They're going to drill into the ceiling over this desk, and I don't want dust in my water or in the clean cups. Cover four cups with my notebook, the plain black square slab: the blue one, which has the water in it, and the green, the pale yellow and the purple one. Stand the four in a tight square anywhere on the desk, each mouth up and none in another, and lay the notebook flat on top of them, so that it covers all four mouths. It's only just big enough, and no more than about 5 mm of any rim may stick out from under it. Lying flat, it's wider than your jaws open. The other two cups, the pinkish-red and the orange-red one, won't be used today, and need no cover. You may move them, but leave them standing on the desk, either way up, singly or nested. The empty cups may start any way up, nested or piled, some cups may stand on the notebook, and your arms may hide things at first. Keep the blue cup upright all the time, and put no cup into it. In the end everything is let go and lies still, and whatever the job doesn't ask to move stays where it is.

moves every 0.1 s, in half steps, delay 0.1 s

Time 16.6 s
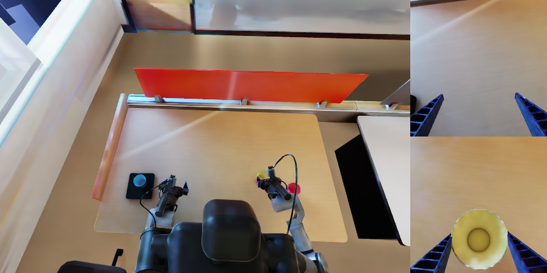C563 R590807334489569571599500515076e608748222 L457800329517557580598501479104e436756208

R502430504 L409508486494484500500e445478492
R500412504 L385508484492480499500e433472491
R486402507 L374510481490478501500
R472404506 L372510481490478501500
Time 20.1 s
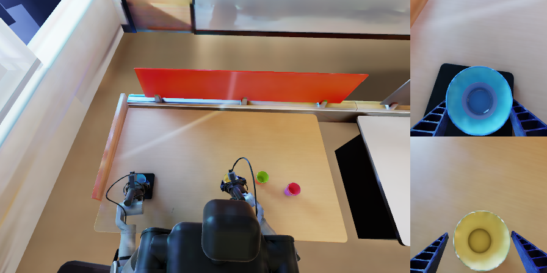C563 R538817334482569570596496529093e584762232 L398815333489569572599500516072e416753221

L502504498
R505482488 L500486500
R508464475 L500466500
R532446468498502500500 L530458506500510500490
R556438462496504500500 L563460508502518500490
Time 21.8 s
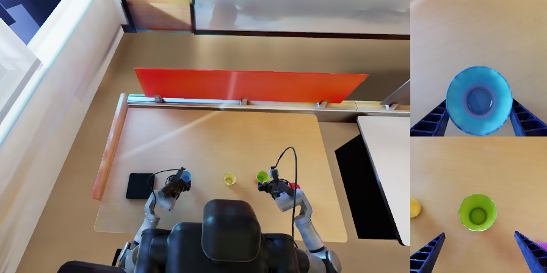C563 R592799324492581557599500514102e615741225 L476812336539570560584500446072e423759236

L631504507500534500490
L631504507502534500490
L627504505502534500490
L621504506500532500490
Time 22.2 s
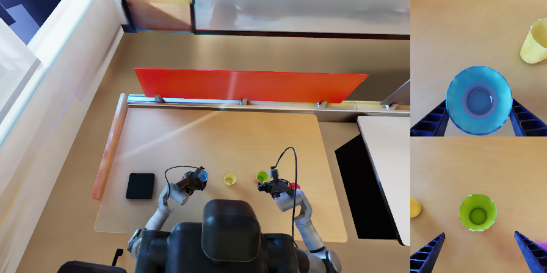C563 R592799324492581558599500514102e615741225 L503813337552570549569500427072e430762249

L587500506500522500490
L556500504500514500490
L522502502500508500490
L510498501
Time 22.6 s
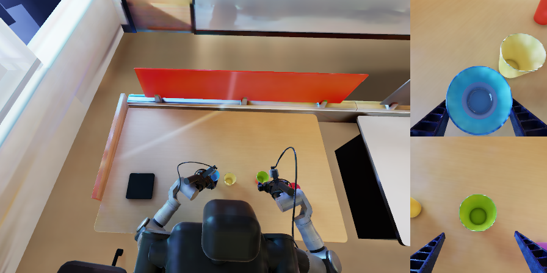C563 R592799324491581558599500514102e615741225 L516813337558570542560499420072e436763257

hold
L500498504
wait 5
R499514510 L508510499
R495526518 L516522497502498500490
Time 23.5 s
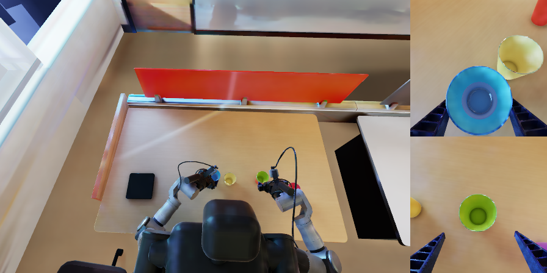C563 R592799324492581558599500514102e615742226 L516814338558570542560499420072e437763258

R492544531498498500500 L524534492
R489556539 L523540490
R491554537 L516530495500500500522e499498508
R492546531 L508518497500500500522e489494513
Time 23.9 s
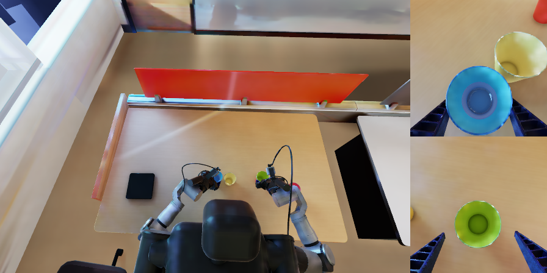C563 R590809331491582557599500515102e612745231 L521820337558569543560500420074e439763257

R495528520500500498460 L500508500500500500519
R497516512500500498460 L500506498
R496508506500500500460 L498504498
R498504504500500500460
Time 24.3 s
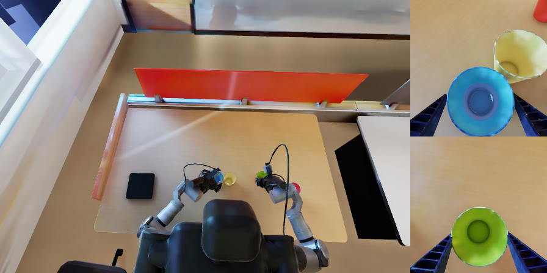C563 R590813334492582557599499515076e610747234 L521821337558569544560500420093e438763259

R498504500498500500460
R498504498498500500460
R498504498
R498504498
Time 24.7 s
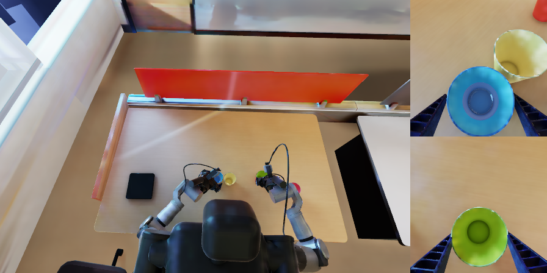C563 R590813334492582557599499515076e610747234 L521821337558569544560500420093e437763258

R498504498
R498504498
R498484498 L489482491
R500464500 L481464483
R502434506 L453446481498490498500
R503414508 L427440481496480496500
R486410505 L391458487490460495500
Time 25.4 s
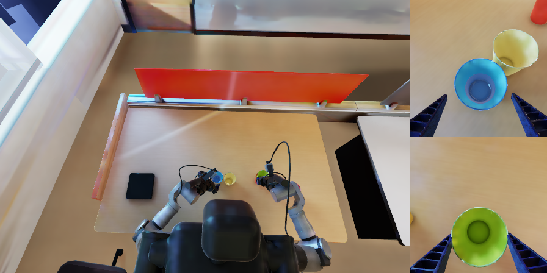C563 R590803333491583556599500515076e612745236 L511813333555570545566497425093e432762252

R474414500504496500490 L373476497483446493500
R429428485502490500490 L362486498481440493500
R394442475502488500490 L360484500483438493500
R370456471502484502490 L362488498481438493471
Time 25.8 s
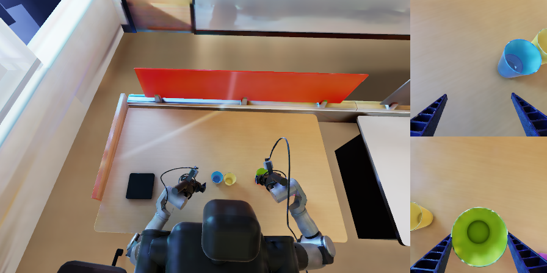C563 R577789330489583555598500520076e613744240 L484809332538574556590485460093e427762239

R370464469502482502490 L362490498481440493471
R367478467502482502490 L360492500481440493482
R365490467502484500490 L362494498481438493500
R371510467502484500490 L362494498481438493500
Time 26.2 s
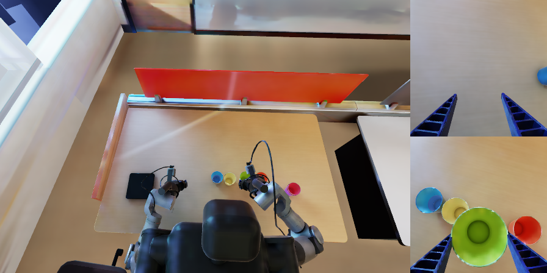C563 R552785323484582554596500530076e605749248 L456808331517581556597477505065e427761233

R376524468502484502490e452522537 L360496498481438493500
R391556467500486502490e459520517 L360498498481438493500
R402576473500486500490 L362498498481440493500e478494536
R412592470496488500490 L362504498481440493500e473490544
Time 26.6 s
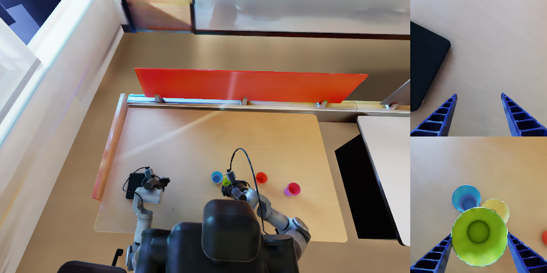C563 R529795318477581554592500539076e595755252 L428808329498588547583476550065e425761237

R416594472498490500490 L362508498481440493500
R442570478498494498490 L365522495481440491500
R463546483498496500490 L367530497481440493500
R484520497 L367538493479440493500
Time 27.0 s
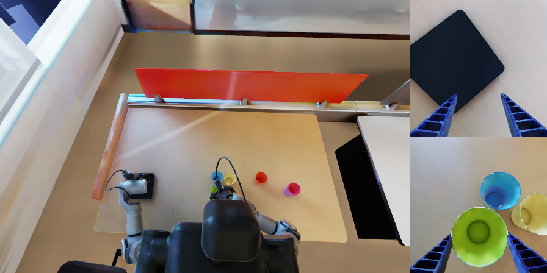C563 R516809314474582552590500544076e588759250 L400812328485594530552481583065e420758247

R496508496 L371542495479442491500
L375542495481444491500
L381542494483444493500
L415532494488460495500
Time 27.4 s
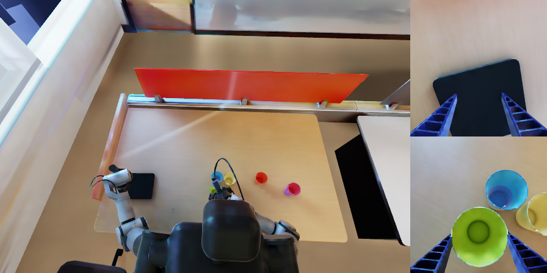C563 R515810313474582551589500545076e587760249 L373821327481598511514492599065e414751262

L450522495490474495500
L480510499496488496500
L494502500
hold
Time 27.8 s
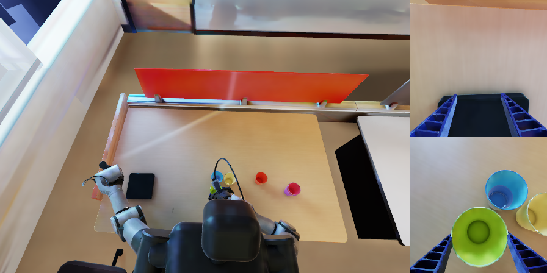C563 R515810313474582551590500544076e587760249 L367823327483598505502496600065e411745270

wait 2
R502510504502500498490
R503522508502500496490
R503534508502498496490
R503536512504498496490
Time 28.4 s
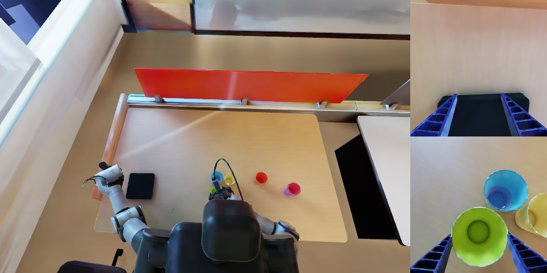C563 R515813315475581553590498544076e587760249 L367823327483598505502495600065e411745270

R505528508502500496519
R504518502500500498519
R500506500500500500516
R502504498
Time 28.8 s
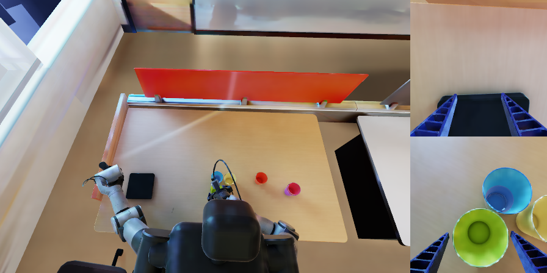C563 R516817316476581554589497545093e586760249 L367823327483598505503495600065e411745270

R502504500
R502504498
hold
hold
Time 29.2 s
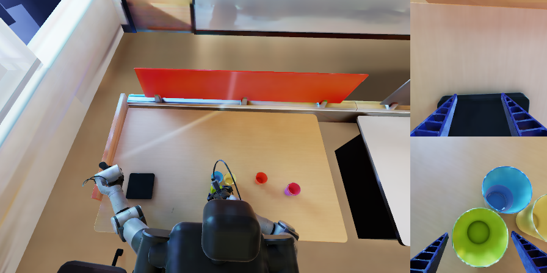C563 R516817316476581554589497545093e587760249 L367823327483598505503495600065e412745270

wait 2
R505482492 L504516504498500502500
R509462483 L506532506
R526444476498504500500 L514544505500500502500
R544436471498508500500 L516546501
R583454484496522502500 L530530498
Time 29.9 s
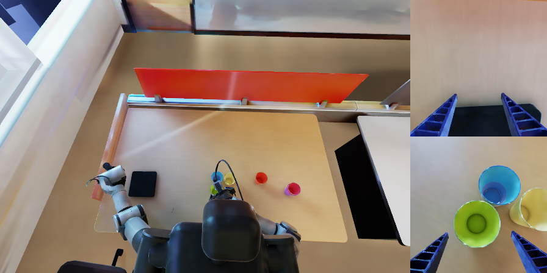C563 R522807311479582553591496542093e591758246 L369831328481598505503495600065e414746271

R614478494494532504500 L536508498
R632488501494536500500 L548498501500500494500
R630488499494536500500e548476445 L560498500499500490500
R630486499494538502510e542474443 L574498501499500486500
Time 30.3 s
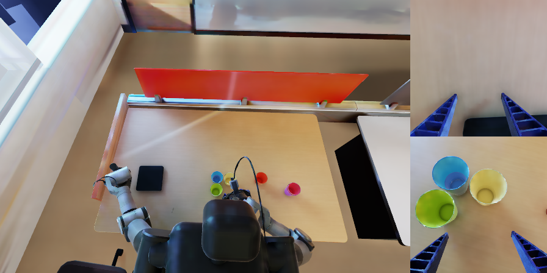C563 R546804310490584553598499519093e601753238 L379833327486599504502496600065e418750269

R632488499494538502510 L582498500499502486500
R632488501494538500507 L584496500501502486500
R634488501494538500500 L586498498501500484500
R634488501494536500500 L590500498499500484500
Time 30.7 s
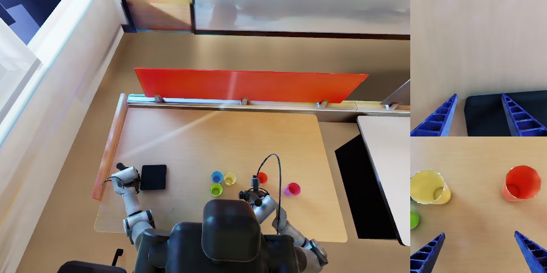C563 R572802310503587550600501492102e610747230 L396833327496600504502496600065e423755266

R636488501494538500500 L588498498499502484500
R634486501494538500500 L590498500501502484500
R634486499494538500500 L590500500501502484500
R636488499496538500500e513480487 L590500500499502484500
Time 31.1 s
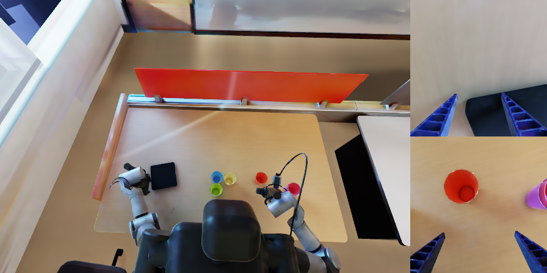C563 R599799309514589543594501466102e616740225 L414833326508600504502496600065e429758264

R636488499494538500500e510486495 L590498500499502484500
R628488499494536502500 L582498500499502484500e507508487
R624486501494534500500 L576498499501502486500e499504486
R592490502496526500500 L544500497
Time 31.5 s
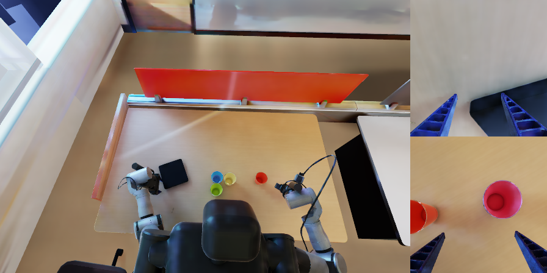C563 R625798309524591534582500443103e618737225 L431832326519598504502496600064e432760263

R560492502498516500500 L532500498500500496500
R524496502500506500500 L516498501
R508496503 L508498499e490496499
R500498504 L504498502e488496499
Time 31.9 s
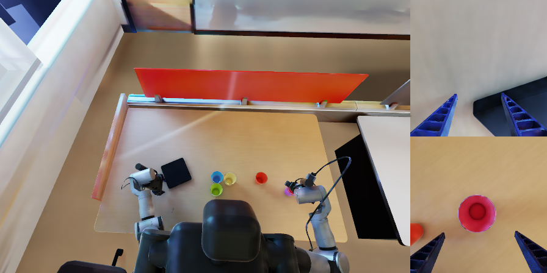C563 R632797308526591531578499437103e620735226 L435832326521598504501496600064e433761261

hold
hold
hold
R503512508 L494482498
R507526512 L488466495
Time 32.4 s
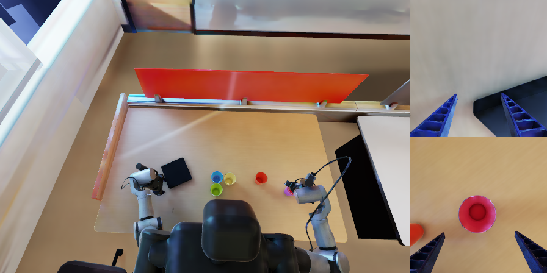C563 R633797309526591532578500437103e619736227 L435831326521598503502496600064e431760262

R509550515 L489460521507516508500
R511562519500502502500 L497462546509532515500e470478530
R509558517 L516472581514550525500e478470556
R509548513 L521488597518558531500
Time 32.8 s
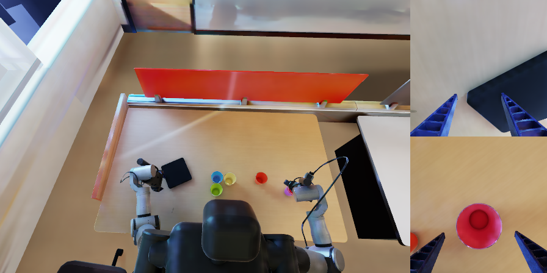C563 R635808313526591532577500437103e618739229 L434824334511599506523491597064e429757267

R507532510500500500460 L529496600518562531500
R502520504498500500460 L525498601516560533500
R500508502500500500460 L525498601516560531500
R500502502500500500460 L527498600516560531500
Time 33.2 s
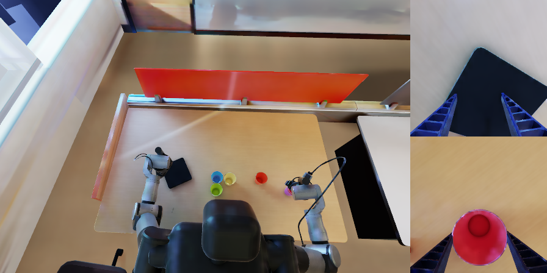C563 R636812315526591532577500436076e616740231 L440824356494598519565489575064e433750280

R498502498500500500460 L525500597516556531500
R498502498498500500460 L527500594516556529500
R498504498 L515502565511540521500
R500502498 L509502539507524514500
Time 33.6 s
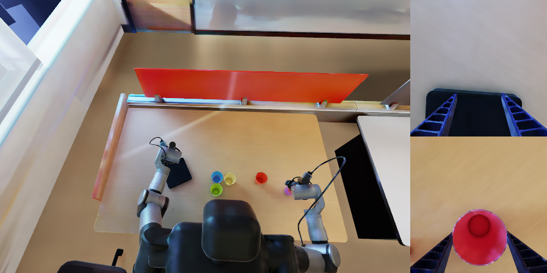C563 R636812315526591532577500437076e616740232 L444823374486593534589498545064e439745290

L501502516503512508500
L500500506
hold
hold
